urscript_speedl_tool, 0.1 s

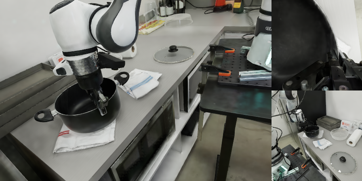R -182 377 479, 1 100 3, 62 2 -78, 4. Camera 476, -10 55 83, 99 17 0

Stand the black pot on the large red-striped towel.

speedl(in_tool([-0.001, 0.002, 0.029, 0.00, 0.00, 0.00]), a=5)
rq_move(254)
